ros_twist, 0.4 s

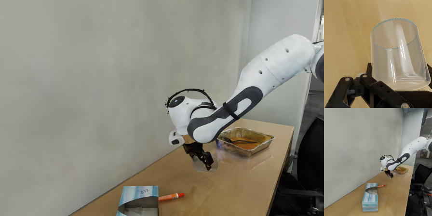R 632 -17 68, -15 -44 -89, -94 34 -1, 79. Camera 309 771 518, 55 -80 -23, -82 -57 0

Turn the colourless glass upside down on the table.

twist: {linear: {x: -0.002, y: -0.003, z: 0.020}, angular: {x: 0.66, y: -0.22, z: -0.01}}
gripper: {position: 0.039}
